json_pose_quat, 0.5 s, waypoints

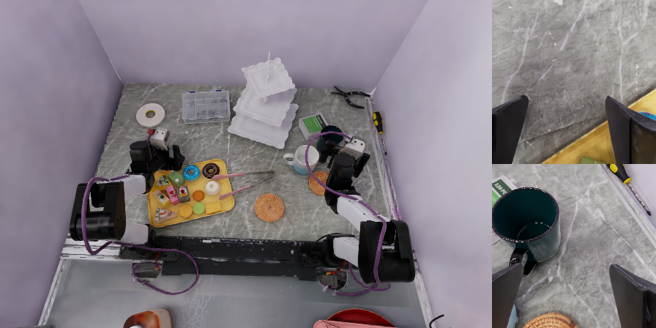R 340 -352 112, 89 -38 -26, -39 -92 2, 90. L 346 276 44, 82 -28 -49, -25 -96 13, 79. Camera -161 -13 972, 46 1 -89, 4 -100 1
{"right": {"position": [0.340, -0.352, 0.112], "rotation": [0.127, 0.780, -0.150, 0.593], "gripper": 0.090}, "left": {"position": [0.346, 0.276, 0.044], "rotation": [0.118, 0.861, -0.077, 0.489], "gripper": 0.079}}

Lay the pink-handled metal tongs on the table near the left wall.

{"right": {"position": [0.338, -0.354, 0.115], "rotation": [0.085, 0.810, -0.245, 0.527]}, "left": {"position": [0.337, 0.210, 0.073], "rotation": [0.144, 0.857, -0.170, 0.464], "gripper": 0.051}}
